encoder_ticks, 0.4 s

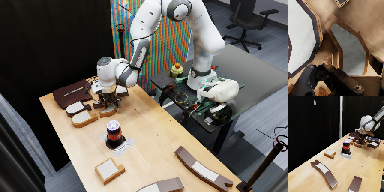R joints -14 33 5 -115 -5 149 -43, 588 -97 18, -1 -1 -100, -60 80 0, 73. Camera 882 754 940, -38 -63 -68, -85 52 0
1889,2428,2102,735,1991,3745,1561,73

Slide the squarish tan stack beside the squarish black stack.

1911,2303,2117,739,2010,3613,1611,73
